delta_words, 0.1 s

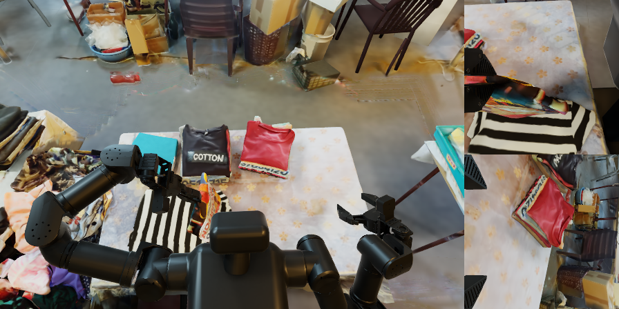R 454 1024 417, -34 58 74, 91 1 41, 108. L -121 988 402, 57 82 0, -82 57 0, 9. Camera 1276, 1 86 52, 100 -1 0

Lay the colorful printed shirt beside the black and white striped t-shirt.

L left 29 down 23 away 2 ccw 1 tipright 1 close 9
